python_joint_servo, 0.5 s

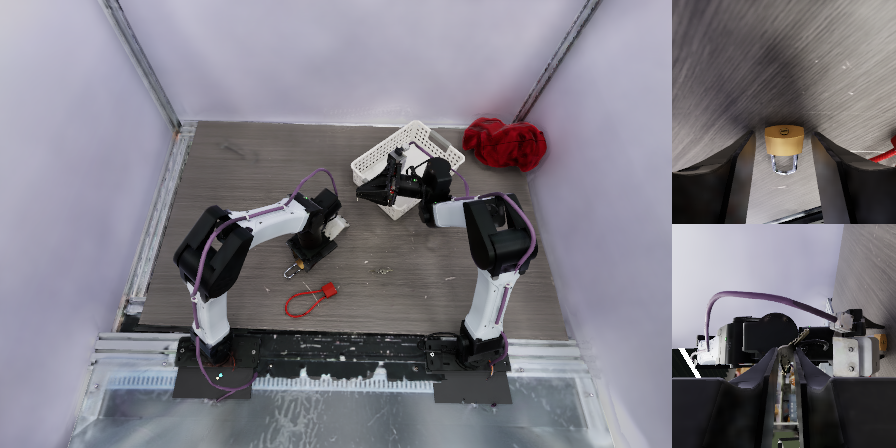R joints 13 115 56 57 -66 89, 370 -42 175, 17 98 0, -2 0 -100, 14. L joints -40 109 70 -48 0 9, 243 108 13, 3 -4 -100, -75 -66 0, 47. Camera -138 22 933, 48 0 -88, 1 -100 1
right.servo_j([0.228, 2.012, 0.986, 1.001, -1.160, 1.561])
right.gripper.move(0.014)
left.servo_j([-0.694, 1.899, 1.218, -0.831, 0.006, 0.149])
left.gripper.move(0.047)

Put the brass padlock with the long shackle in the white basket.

right.gripper.move(0.000)
left.servo_j([-0.694, 1.900, 1.219, -0.832, 0.008, 0.150])
left.gripper.move(0.004)
